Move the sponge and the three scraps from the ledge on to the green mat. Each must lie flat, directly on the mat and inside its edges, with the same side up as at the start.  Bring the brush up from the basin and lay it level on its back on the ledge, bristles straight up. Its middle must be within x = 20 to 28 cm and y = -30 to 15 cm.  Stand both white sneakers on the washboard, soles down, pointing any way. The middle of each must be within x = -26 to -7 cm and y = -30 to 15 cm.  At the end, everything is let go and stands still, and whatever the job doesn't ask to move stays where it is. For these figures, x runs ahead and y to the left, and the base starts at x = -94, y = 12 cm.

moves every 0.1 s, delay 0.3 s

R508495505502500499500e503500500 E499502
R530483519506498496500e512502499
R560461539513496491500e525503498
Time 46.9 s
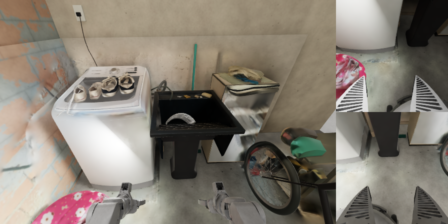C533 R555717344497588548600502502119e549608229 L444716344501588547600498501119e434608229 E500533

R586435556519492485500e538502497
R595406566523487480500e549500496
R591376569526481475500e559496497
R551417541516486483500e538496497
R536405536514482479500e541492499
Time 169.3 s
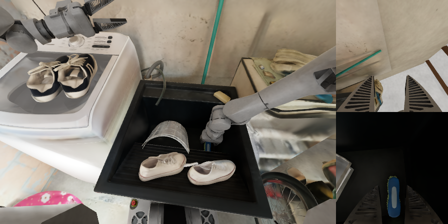C550 R562693342510598516598494479069e606546304 L459537400592488537502406465080e399523296 E500551

R501511499
R501509497
R501507497
R500505498499500500493
R499503497499500500493
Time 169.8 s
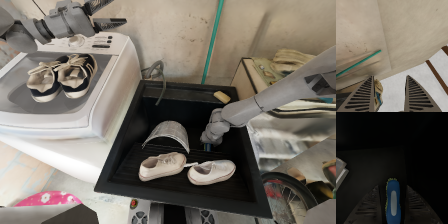C550 R562698344510598517598494480069e604548305 L459537400592488537502406465080e399523296 E500551

R498501497499500500486
R498500498499499500486
R498500498499499500486
R499500498500500500486
R500500500500500500486
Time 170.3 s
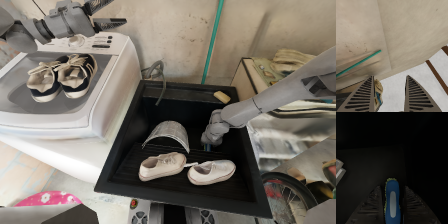C550 R563700343510598516598493479049e603549305 L459537400592488537502406465080e399523296 E500551

R500500500500500500486
R500500500500500500486
R500500500500500500486
R500500500500500500493
R500500500500500500493
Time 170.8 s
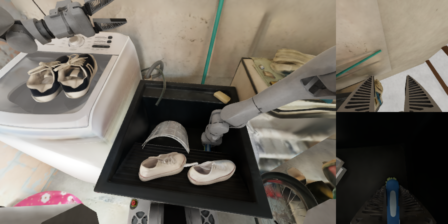C550 R563700343510598516598493480031e603549305 L459537400592488537502406465080e399523296 E500551

R500495501500500500493
R500490502
R501477506
R502466509
R501454511500497500490
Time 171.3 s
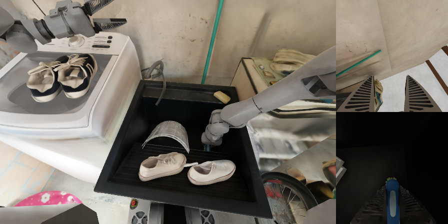C550 R562699343510598516598493480031e604548305 L459537400592488537502406465080e399523296 E500551

R500448509500495500490
R499444510501494500490
R499443511501494500490
R498443512501494500490
R498443512501494500490
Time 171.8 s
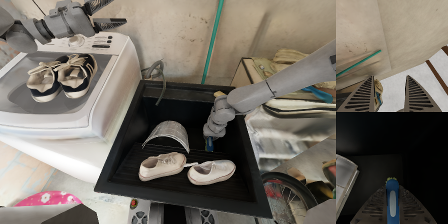C550 R562680345509598516599493484031e608535305 L459537400592488537502406465080e399523296 E500551

R499444510500494500490
R499444509500494500490e503458492
R499444510501494500490e501458492
R497442512502493500490
R497442511501493500490
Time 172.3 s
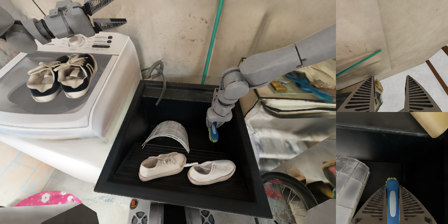C550 R561650349507598516600493495031e613516301 L459537400592488537502406465080e399523296 E500551

R498443509500494500490
R498464508501497500490
R500486506e498489498
R501498501
hold
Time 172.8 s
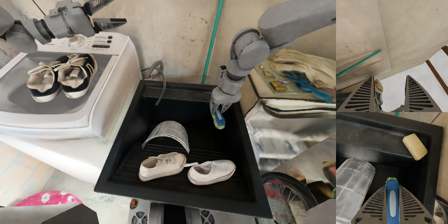C550 R559626353506598518600493506031e614501297 L459537400592488537502406465080e399523296 E500551

hold
R489494505502501504490e502500498
R460477519506503515490e509502491
R424447538512505529490e518505481
R403408556519507540490e525509473
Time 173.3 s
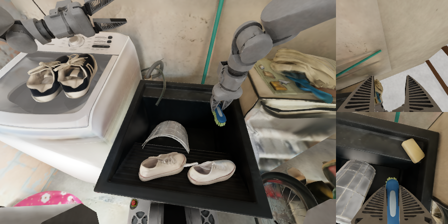C550 R559625354505598518600494506031e615500295 L459537400592488537502406465080e399523296 E500551

R403366565524508547490e528514466
R446407541516505529490e518510477
R461389537518504529490e517512476
R459341538525504538490e519517470
R479381527519504527490e513512478
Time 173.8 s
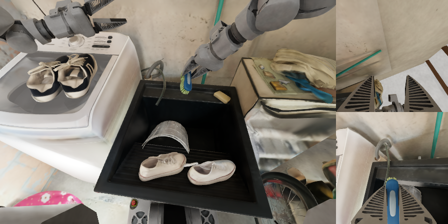C550 R518582376453576545586551504030e624504285 L459537400592488537502406465080e399523296 E500551

R496393514516503522490e511512480
R499382508518502524490e510514481
R505400505516502519490e508512484
R506460500507501508490e504506492
R502489500
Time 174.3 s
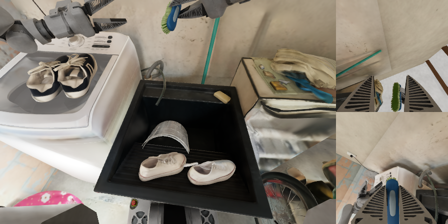C551 R506527386430533563556580521030e630509276 L459537400592488537502406465080e399523296 E500551

R500498500
hold
hold
L535487490501507494500e506506506
L604457459502524480500e522519520
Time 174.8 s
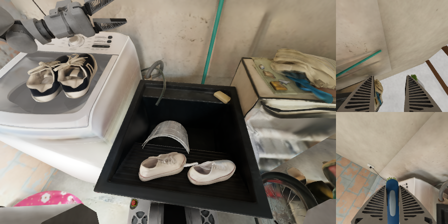C551 R508510386428517567546584528030e631512272 L459537400592488537502406465080e401524298 E500551

L644431426502537468500e538531530
L594458445500525479500e528522521
L553475460499516486500e519516512
L522485481499508492500e510508506
L511493491499504497500
hold
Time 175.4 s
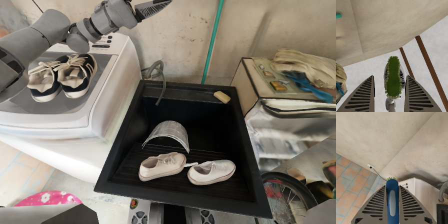C551 R508509386428517567546584528030e631512272 L502516379590456501458414470080e409531305 E500551

hold
hold
hold
R500500500500500500505 L500499499500500499495
L500500499500500499495
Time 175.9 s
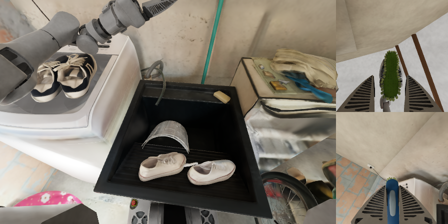C551 R508509386428517567546584528030e631512272 L505514377589454498455415472080e411532306 E500551

L500501500500500500490
L500500501501500500490
L500500501501500500490
L501501500500500500490
L501501500500500501490
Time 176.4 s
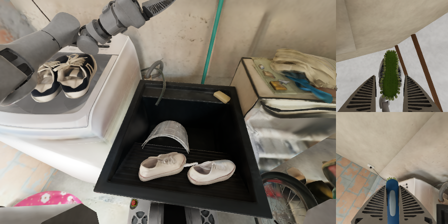C551 R508509386428517567546584528030e631512272 L505514376588453498454416472067e411533306 E500551

L500500500500500500490
L499500500500500500490
L500500500500500500490
L500500500500500500490
L500500500500500500490
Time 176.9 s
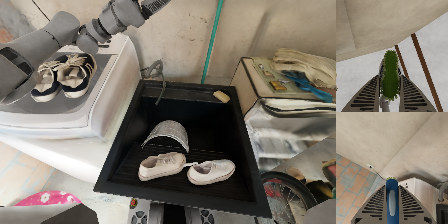C551 R507509386427517567546584528030e631512272 L505514376588453498454416472049e411532306 E500551

L500500500500500500495
L500500500500500500495
R501500500500500500540 L500500500500500500495
R501500500500500500540 L500500500500500500505
R500500500500500500540
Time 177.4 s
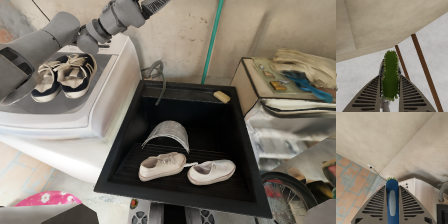C551 R507509386427517567546584528030e631512272 L505514376588453498454416472047e411532306 E500551

R500500500500500500520
R500500500500500500509
hold
hold
hold
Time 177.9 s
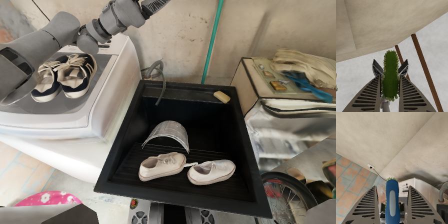C551 R508509386428517567546584528083e632511272 L505514376588453498454416472047e411532306 E500551

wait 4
R505496502e500498499
R517484506499500499500e500494497
R529467507e500490494
R536456505e501489491
R534454500e501490491
R524465497e501493493
R510483497e501497496
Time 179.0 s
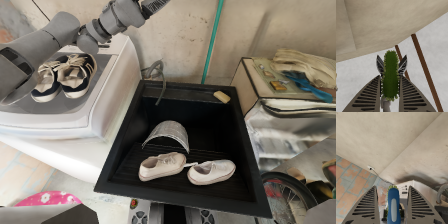C551 R516502389428518567547584527083e632509271 L505514376588453498454416472047e411532306 E500551

R502495498
hold
hold
hold
hold
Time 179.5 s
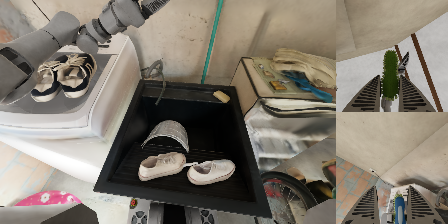C551 R524491389428518567547584528083e632507269 L505514376588453498454416472047e411532306 E500551

hold
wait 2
L504505500500500502500e501500501
L517520498502500507500e504499503
L533541496505501513500e508498506
L545560494509502520500e514496509
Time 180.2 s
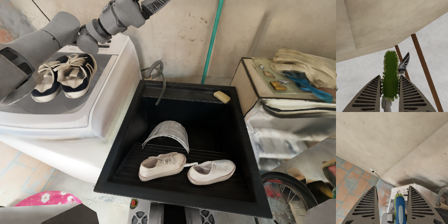C551 R524491389428518567547584528083e632507269 L505515377589454498455415472047e412532306 E500551

L551574492512503524500e517494510
L551588492515503528500e519492511
L545598492519504531500e521491511
L535600494523506532500e523490511
L524599499527508532500e526489511
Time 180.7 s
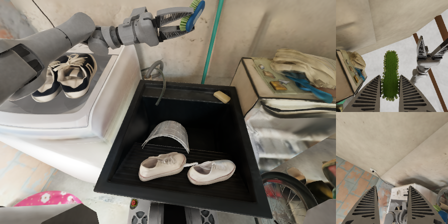C551 R524491389428518567547584528083e632507269 L526550374599491491488409460047e418530310 E500551

L514593505529510531500e527488510
L504581513530512529500e528488509
L498568519531513527500e527488508
L495554524530514524500e524488506
L494539526528515521500e523489504
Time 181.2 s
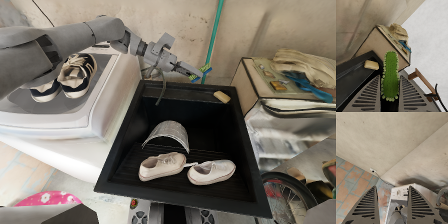C551 R524491389428518567547584528083e632507269 L535598375587547488524437427047e428526315 E500551

L495528525525514517500e520490503
L497518521521512513500e515491502
L499509517516510510500e511493501
L501503511509506506500e508496501
L502500504504503502500e505498500
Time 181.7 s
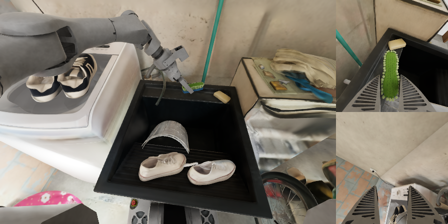C551 R524491389428518567547584528083e632507269 L529624388558582504518491402047e439522318 E500551

L501500502
L501498502
hold
hold
hold
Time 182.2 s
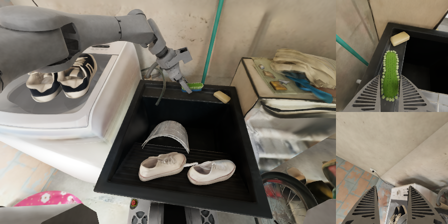C551 R524491389428518567547584528083e632507269 L529625390553584507513500401047e442520318 E500551

L501506501
L501512502
L500510501
L499511500
L499513501
L499514500
L499512500
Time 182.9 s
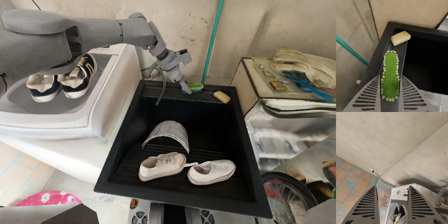C551 R524491389428518567547584528083e632507269 L530627391554584507513500401047e443522318 E500551

L499509500
L499507501
L499505501
L499505500
L499503500500500501514
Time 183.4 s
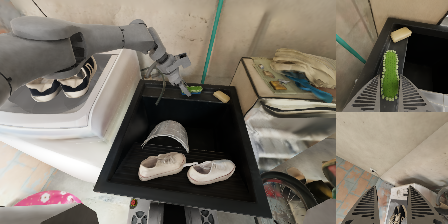C551 R524491389428518567547584528083e632507269 L530632391554584507513500401047e444524318 E500551

L499502500500500501513
L499502501500500500509
L498502501
hold
hold
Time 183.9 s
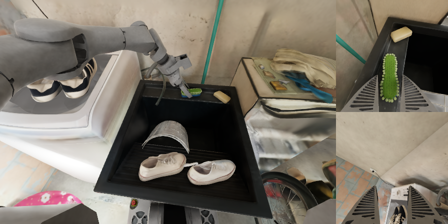C551 R524491389428518567547584528083e632507269 L530633391554584507513500401057e444525318 E500551

L500494499
L500488500
L497473500
L494462500
L490460497
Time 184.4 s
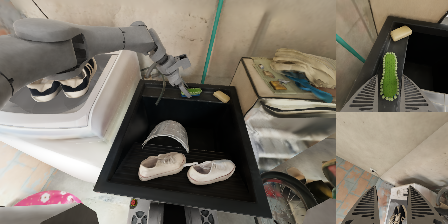C551 R524491389428518567547584528083e632507269 L530632391554584507512501401058e443523318 E500551

L487464494
L485466492
L485466493
L486466493
L486467492
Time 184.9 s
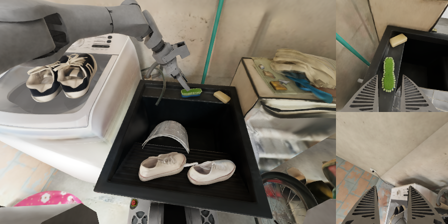C551 R524491389428518567547584528083e632507269 L525616388553584507512500401058e435514316 E500551

L486467491
L486466492
L492478495
L497491498
L501498498
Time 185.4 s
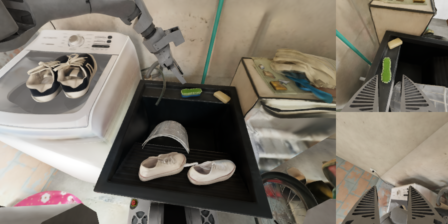C551 R524491389428518567547584528083e632507269 L518602384553584507512501401058e426507312 E500551

L501498499
L501498499
L501498499
hold
hold
hold
